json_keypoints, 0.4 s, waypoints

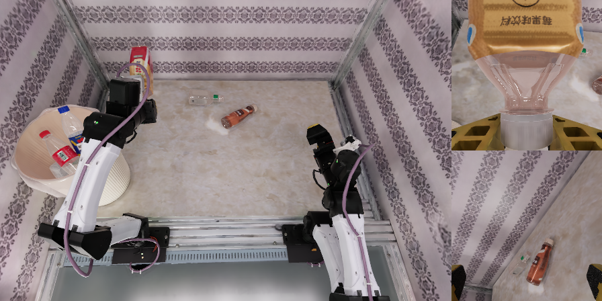R 258 -297 263, 98 6 -18, -12 -50 -85, 93. L 322 251 339, 77 1 -63, 6 -100 6, 28. Camera -181 25 950, 49 -3 -87, -3 -100 2
{"right": {"points": [139.9, -304.0, 284.5, 264.8, -268.4, 311.4, 250.8, -325.2, 214.9]}, "left": {"points": [228.9, 250.1, 415.4, 323.2, 226.9, 340.9, 320.2, 275.1, 337.8]}}

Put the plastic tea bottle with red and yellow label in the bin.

{"right": {"points": [139.8, -303.8, 284.4, 264.7, -268.1, 311.3, 250.6, -325.0, 214.8]}, "left": {"points": [130.5, 320.7, 433.7, 223.4, 353.4, 364.2, 211.8, 373.3, 361.9]}}
